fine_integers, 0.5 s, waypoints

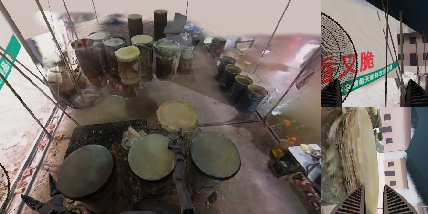R 730 -274 54, 98 -16 -13, 11 -12 99, 33. L 222 555 303, 64 75 15, 76 -65 -2, 119. Camera -53 -67 1160, 70 -3 -71, -2 -100 2
72979,-27449,5421,14548,11164,11078,3316,22187,55480,30346,-15569,-7006,-17984,11919

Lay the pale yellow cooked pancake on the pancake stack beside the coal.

69094,-26847,8431,14516,11185,10933,4778,22194,55473,30346,-15571,-6997,-17989,11849
